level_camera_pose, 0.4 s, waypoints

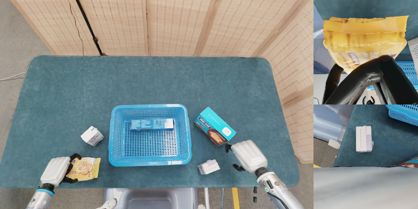R 306 705 59, -32 94 -12, -34 1 94, 46, tips -20 92 120, -34 130 136, -34 78 85, -46 79 69, -62 78 62. L -317 789 23, 64 76 2, -3 0 100, 68, tips 24 85 126, 39 141 134, 37 79 83, 48 81 66, 63 82 57. Camera 856, 2 93 38, 100 -2 0
R576676265468594488466501594046t500500500i500500500m500500500r500500500l500500500 L421697256564576502497500600068t500500500i500500500m500500500r500500500l500500500

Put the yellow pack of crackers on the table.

R576676265468594488466500594053t500501499i500499500 L420702256564577502497500600061t500499500
